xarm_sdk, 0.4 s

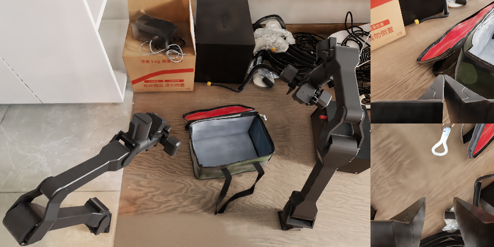R 414 -375 210, 22 18 -96, 56 78 28, 30. L 298 96 166, 66 -54 -52, -64 -77 -1, 0. Camera -127 41 881, 53 -1 -85, -1 -100 0
right.set_servo_cartesian([413.7, -374.7, 209.6, 163.8, 4.1, 143.3])
right.set_gripper_position(295)
left.set_servo_cartesian([297.8, 96.3, 165.7, -178.5, -58.6, -41.1])
left.set_gripper_position(0)

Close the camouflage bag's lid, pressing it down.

right.set_servo_cartesian([413.6, -374.7, 209.6, 163.8, 4.1, 143.3])
right.set_gripper_position(301)
left.set_servo_cartesian([346.2, 96.4, 84.4, -179.5, -73.2, -44.7])
